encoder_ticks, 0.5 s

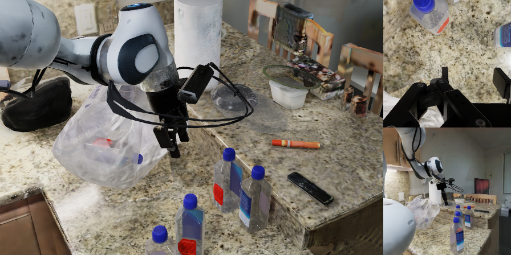R joints 0 -8 22 -128 -12 127 -101, 505 168 219, 19 -16 -97, -75 -66 -4, 61. Camera 60 -622 886, 43 71 -56, 86 -52 0
2053,1952,2300,591,1914,3492,899,61

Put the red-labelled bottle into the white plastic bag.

2022,1778,2309,372,1720,3607,979,60
